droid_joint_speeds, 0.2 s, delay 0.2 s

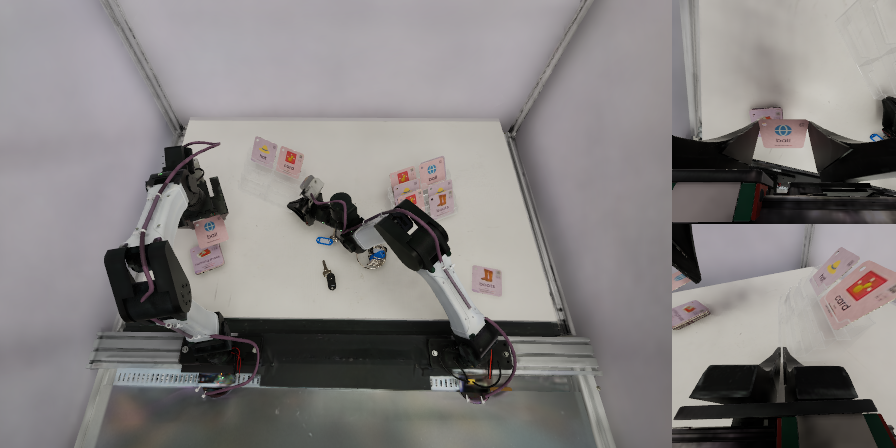R joints 43 140 76 61 -19 -1, 407 160 39, 46 89 -5, 89 -46 2, 0. L joints 11 88 67 -43 -3 -9, 318 372 103, 36 12 -93, 36 -93 2, 78. Camera -179 11 941, 50 2 -87, 2 -100 -1

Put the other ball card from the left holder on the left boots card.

[0.00, 0.00, 0.00, 0.00, 0.00, 0.00, 1.00, 0.02, 0.06, -0.32, 0.40, 0.01, 0.04, 0.19]
